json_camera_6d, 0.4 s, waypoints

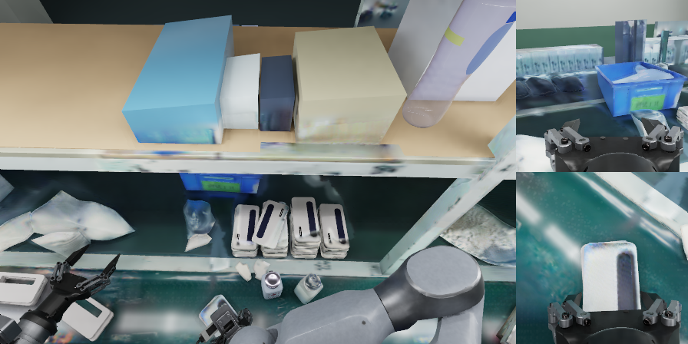R -87 434 737, -25 33 91, 73 -55 40, 86. L -395 201 667, 25 -57 78, 97 21 -15, 90. Camera 869, 0 -59 -81
{"right": {"position": [-0.087, 0.434, 0.737], "rotation": [-0.634, -0.767, 0.098, 0.730, -0.552, 0.402], "gripper": 0.086}, "left": {"position": [-0.395, 0.201, 0.667], "rotation": [0.078, -0.791, -0.606, 0.966, 0.211, -0.151], "gripper": 0.090}}

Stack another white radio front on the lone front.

{"right": {"position": [-0.084, 0.374, 0.703], "rotation": [-0.595, -0.796, 0.113, 0.766, -0.519, 0.379], "gripper": 0.090}, "left": {"position": [-0.395, 0.201, 0.667], "rotation": [0.078, -0.791, -0.606, 0.966, 0.211, -0.151], "gripper": 0.090}}
